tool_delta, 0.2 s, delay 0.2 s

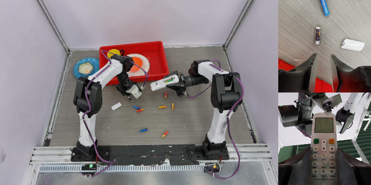R 116 732 484, -98 11 -16, 16 0 -99, 47. L -104 870 501, 22 94 -27, -69 -5 -73, 27. Camera 947, -3 86 50, 100 4 0

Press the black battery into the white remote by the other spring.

R500500500500500500489 L495485511503503508501
